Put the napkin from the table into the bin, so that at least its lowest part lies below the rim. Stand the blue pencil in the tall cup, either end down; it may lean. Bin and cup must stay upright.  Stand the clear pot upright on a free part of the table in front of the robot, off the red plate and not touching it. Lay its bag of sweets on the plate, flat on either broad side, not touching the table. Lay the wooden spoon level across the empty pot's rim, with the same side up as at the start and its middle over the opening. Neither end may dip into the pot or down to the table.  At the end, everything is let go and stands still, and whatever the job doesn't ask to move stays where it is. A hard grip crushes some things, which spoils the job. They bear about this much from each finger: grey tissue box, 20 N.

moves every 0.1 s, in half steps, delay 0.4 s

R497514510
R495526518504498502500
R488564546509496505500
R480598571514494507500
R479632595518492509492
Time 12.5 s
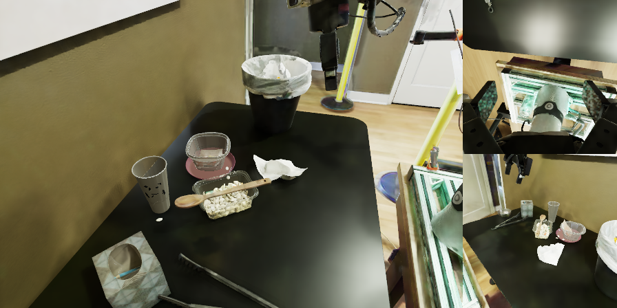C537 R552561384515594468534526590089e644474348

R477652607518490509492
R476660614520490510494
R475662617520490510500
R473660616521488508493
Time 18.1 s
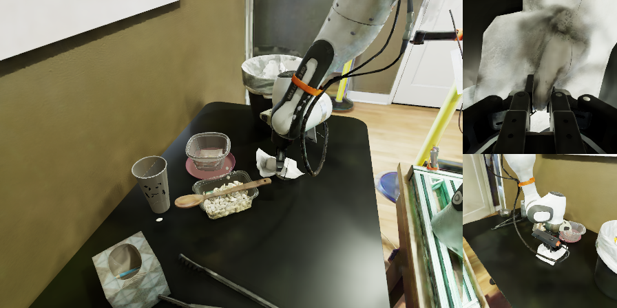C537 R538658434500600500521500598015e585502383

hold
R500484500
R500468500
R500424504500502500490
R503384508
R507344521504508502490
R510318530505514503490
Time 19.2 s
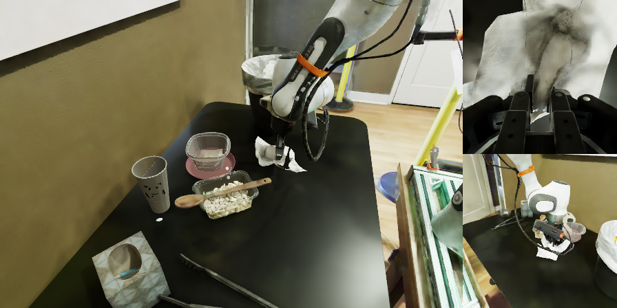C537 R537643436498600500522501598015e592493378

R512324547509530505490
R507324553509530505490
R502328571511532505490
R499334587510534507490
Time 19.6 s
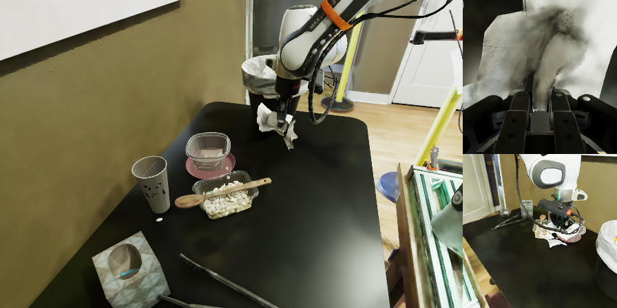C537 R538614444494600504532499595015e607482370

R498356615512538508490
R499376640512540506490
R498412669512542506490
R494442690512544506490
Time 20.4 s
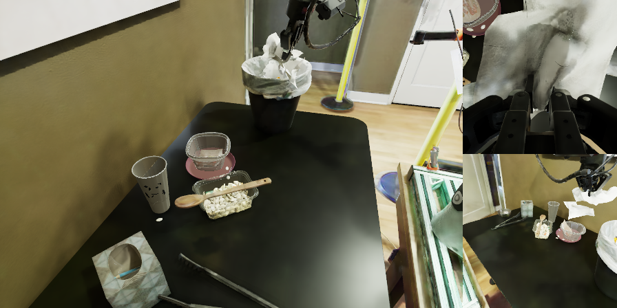C537 R541567468484597516559496581015e622477365

R467576676511532505490
R468600647512526504490
R470616604510518503490
R469622570509512500490
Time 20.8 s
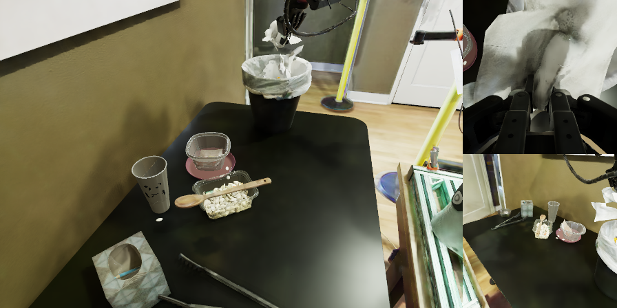C537 R543565494482596523573497568015e612482375

R470602546506508501490
R472580533506506501490
R478548527505504503490
R481524524505504503490
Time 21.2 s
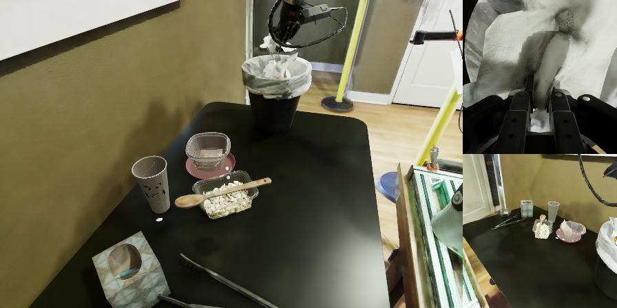C537 R542578511483595527580497560015e602492386

R484510523505504503490
R484506523505504503490
R482506522506502501490
R483506521506502501490
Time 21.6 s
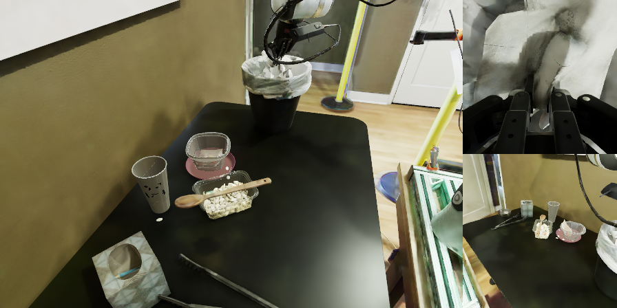C537 R541590512484595527581497559015e598496390

R484508519
R488510514
R493508510
R497504505
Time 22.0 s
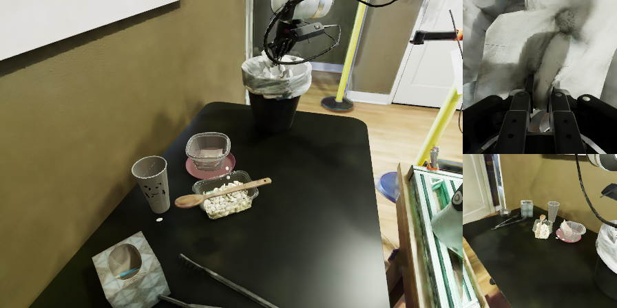C537 R541589513484595528581497558015e598497390

hold
R502496501
R503496499
R504496497
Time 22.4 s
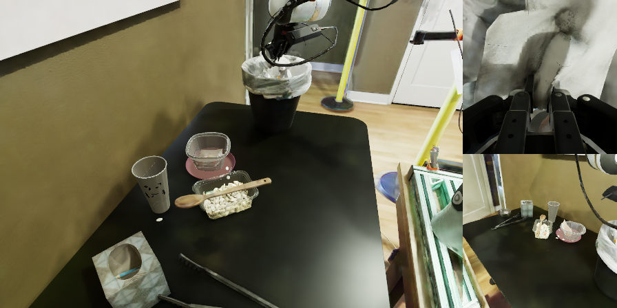C537 R539591515484594530582496558015e597498391

R504498496
R504500496
R504500496
R504500496
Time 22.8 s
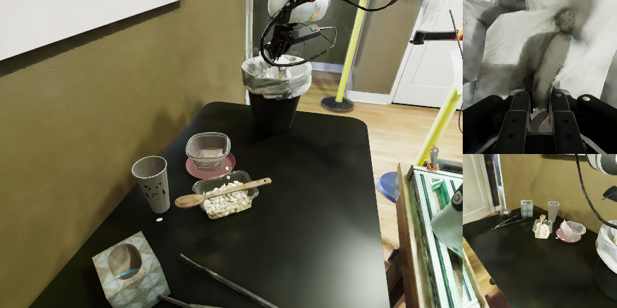C537 R538591516484594530582496557015e596499392

R504500496
R504500496
R504500496500500500529
R503500495500500500529
R503500495500500500529
R503500495500500500520
R503500495500500500510
R500498496
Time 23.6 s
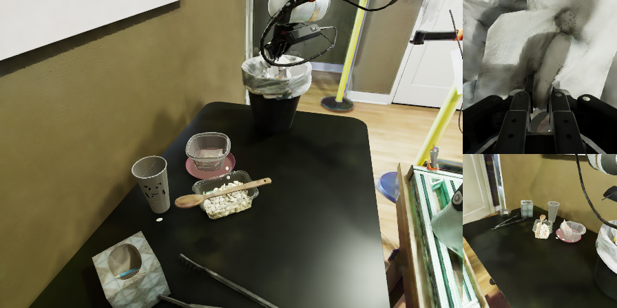C537 R539591516484594530582496557015e596499392

R500498496
R499496497
hold
hold
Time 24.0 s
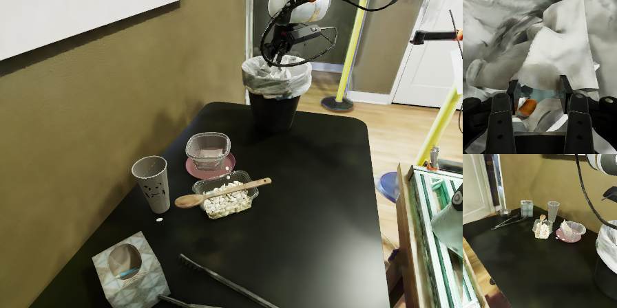C537 R539591516484594530582496557044e597498392

hold
hold
hold
hold
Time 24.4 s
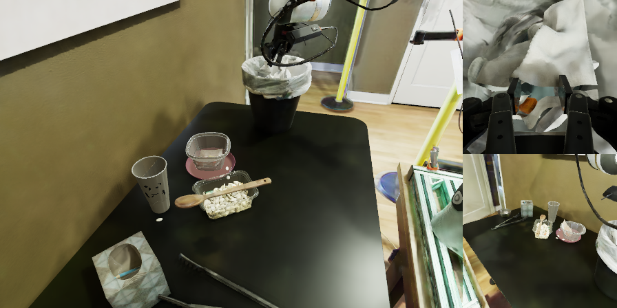C537 R539590515484594530582496557043e597498391

hold
hold
R503486499
R504470496
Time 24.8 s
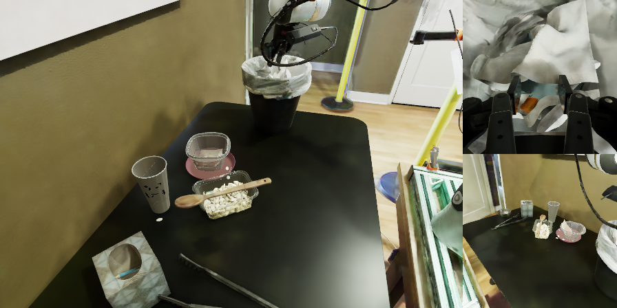C537 R539590515484594530582496557043e597498391

R507430481
R509396469497502501500
R487414424487512503500
R465444384478520504500
R439506355472528506500
R423556347470532507500
R420588348468536506500
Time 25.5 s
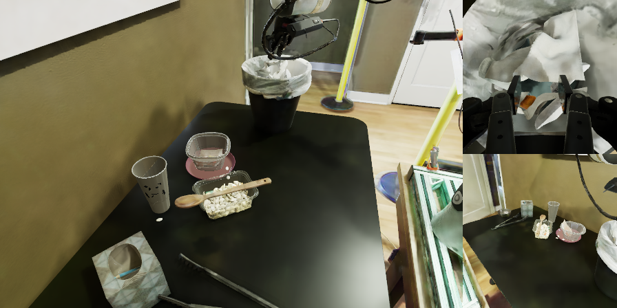C537 R539582515483593532582495557043e598495388

R422598353469538504500
R419596358470538507500
R412590364470538510500
R409590369471538512500
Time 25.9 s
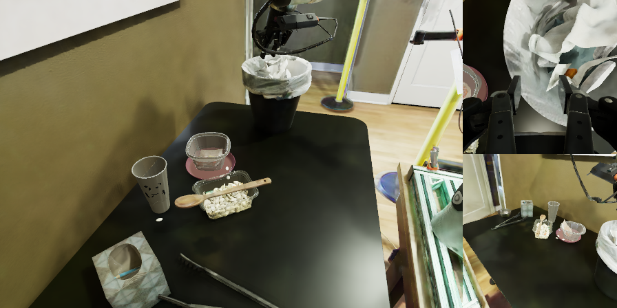C537 R529580496482595524589505545043e600490381

R407592374473538513500
R410602390477536511500
R414610405478534509500
R424620433483526507500
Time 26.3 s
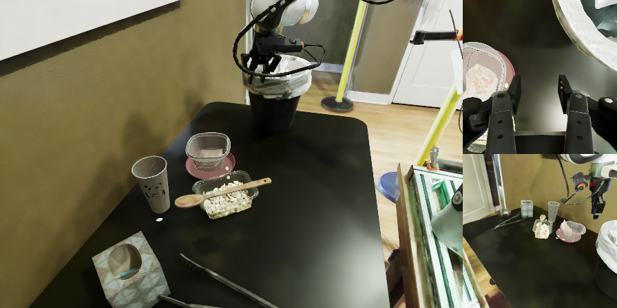C537 R516594473484598512595513527043e595490376

R431628454486520506500
R444632478491514504500
R449632494494510504500
R455610509496508503500
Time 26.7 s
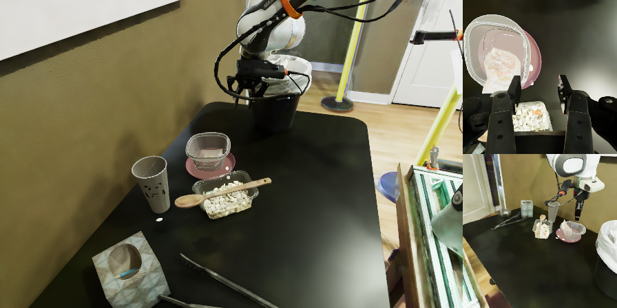C537 R504608455480598504598519509043e590493374

R456588516498506504500
R461554519497504505500
R467528517497504505500
R472510515495502506500
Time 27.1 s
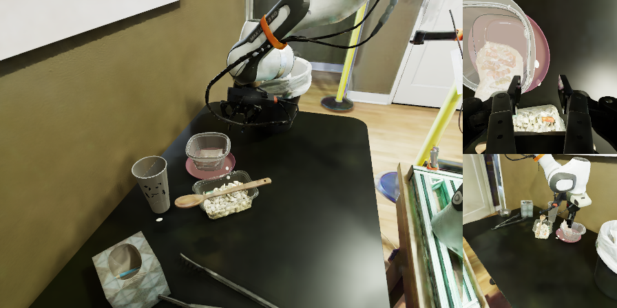C537 R499626448480598501598520503043e582500375

R474504512495502506500
R477504511495502506500
R479506507496502504500
R483508507
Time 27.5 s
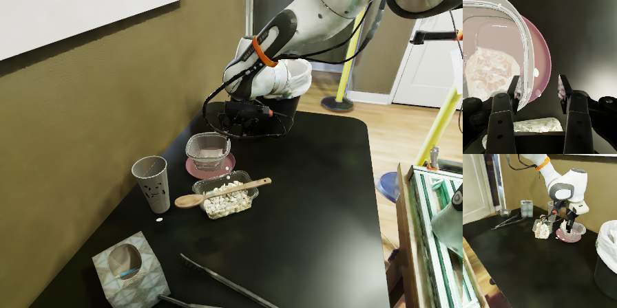C537 R497635449481598503598519502043e578506377

R489508504
R493508501
R499504497
R502500496
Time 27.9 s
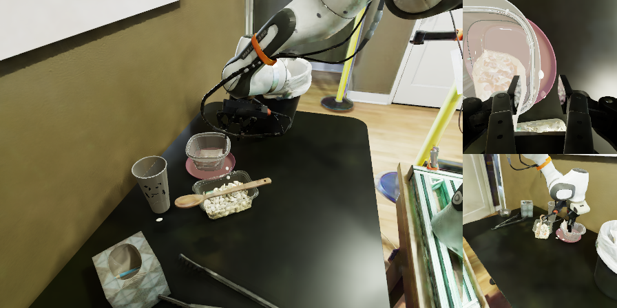C537 R495634450479598502598521500043e577506378

R503496495
R504494497
R504496497
R505496498
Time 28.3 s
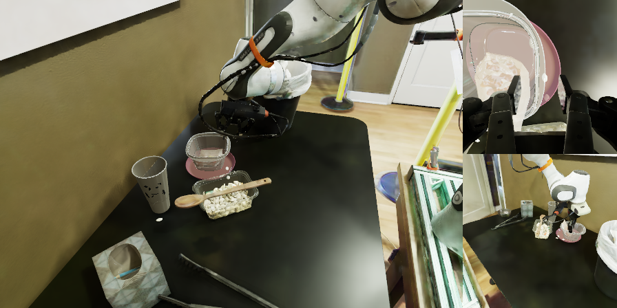C537 R494636451478598502598522500043e577508379

R505496498
R505496498
R504496497
R504496497
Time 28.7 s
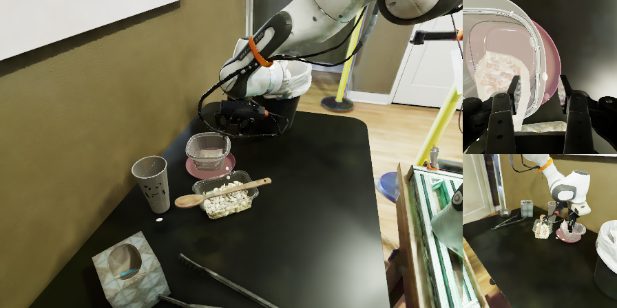C537 R493636450478598501598522500043e576508379

R497510501
R489522504
R484548505
R477574506
R477574506
R478564509
R480542512
R482522513
R484512514504500504500
